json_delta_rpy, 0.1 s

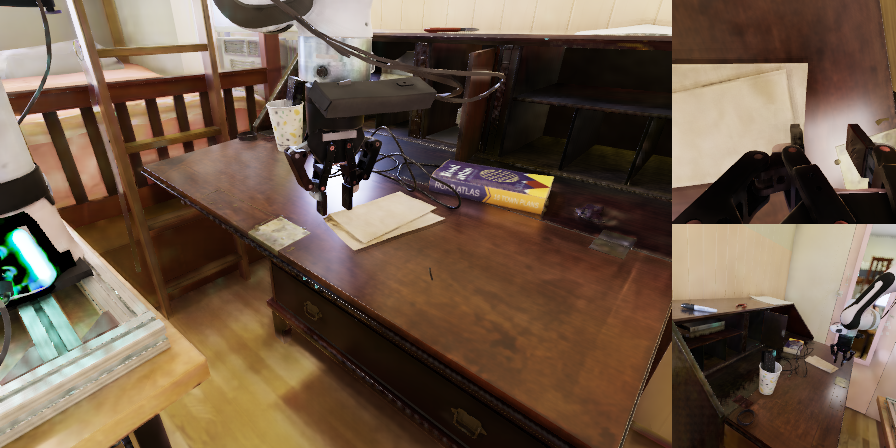R 329 -297 49, -2 1 -100, -94 35 2, 33. Camera -34 -629 284, 65 59 -48, 67 -75 -2

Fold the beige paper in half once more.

{}
